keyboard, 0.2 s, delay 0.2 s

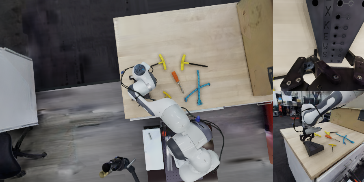R 18 1251 188, 1 100 1, -99 1 -12, 72. Camera 1271, 0 100 7, 100 0 0

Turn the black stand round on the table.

> f1 x41
